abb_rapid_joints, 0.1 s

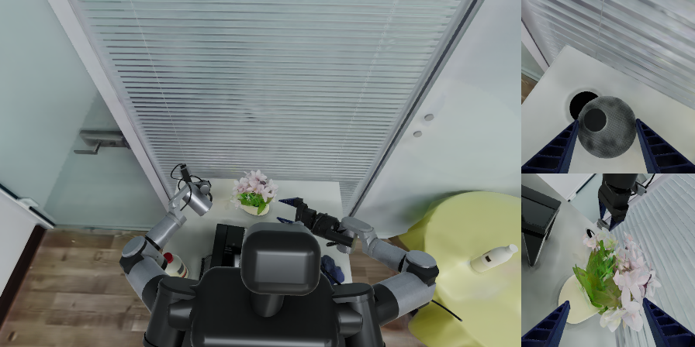R joints -40 -65 61 -99 -1 -18 -90, 428 -58 179, 40 88 -25, 62 -6 78, 75. L joints -42 46 -35 -84 21 64 18, 569 309 98, 65 20 -73, 45 -88 16, 61. Camera -124 15 1278, 55 1 -83, 3 -100 1
T_ROB_R: MoveAbsJ [-39.8,-64.6,61.2,-99.3,-1.0,-18.2,-89.8], vmax, fine, tool0;
T_ROB_R: g_MoveTo 75.0;
T_ROB_L: MoveAbsJ [-42.3,45.7,-34.5,-83.8,21.2,64.2,18.5], vmax, fine, tool0;
T_ROB_L: g_MoveTo 60.9;

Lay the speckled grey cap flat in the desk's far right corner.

T_ROB_R: MoveAbsJ [-40.7,-67.7,62.1,-101.1,-7.8,-20.3,-79.8], vmax, fine, tool0;
T_ROB_R: g_MoveTo 75.9;
T_ROB_L: MoveAbsJ [-36.4,48.9,-32.0,-97.2,17.7,64.4,13.2], vmax, fine, tool0;
T_ROB_L: g_MoveTo 38.0;
